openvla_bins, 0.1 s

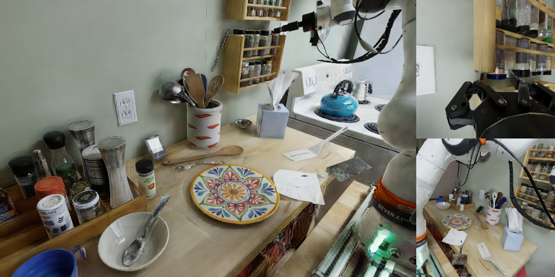R 321 -506 1065, -89 5 45, -39 41 -82, 68. Camera 467, 3 -89 -46

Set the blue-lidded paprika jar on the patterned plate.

128 128 128 128 128 128 196
